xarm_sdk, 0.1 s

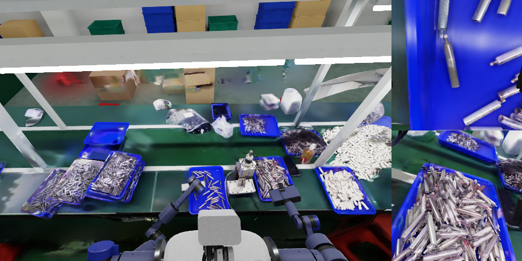R 456 -439 194, 93 -2 -36, 9 -95 28, 82. L 464 83 86, 21 -4 -98, 10 -99 6, 82. Camera -92 42 1310, 67 2 -74, -1 -100 -3
right.set_servo_cartesian([456.5, -439.3, 194.0, 141.7, -62.7, 40.4])
right.set_gripper_position(847)
left.set_servo_cartesian([463.6, 82.8, 85.8, 176.6, -11.6, 6.5])
left.set_gripper_position(850)

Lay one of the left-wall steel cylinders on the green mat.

right.set_servo_cartesian([456.5, -439.4, 194.1, 141.6, -62.7, 40.4])
left.set_servo_cartesian([461.2, 82.7, 65.5, 179.6, -4.4, 14.1])
